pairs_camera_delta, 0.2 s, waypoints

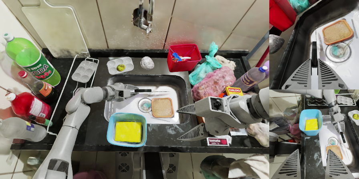R 172 130 532, -46 36 81, 10 -89 45, 92. L 10 8 880, 67 -5 74, 2 100 6, 19. Camera 735, -1 -44 -90

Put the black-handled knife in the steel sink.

R: position x=-1 y=-6 z=-2 rotation rx=+1.0 ry=-0.1 rz=+0.1 grip=-1 | L: position x=+5 y=+3 z=+20 rotation rx=-0.6 ry=+0.6 rz=-0.4 grip=-11
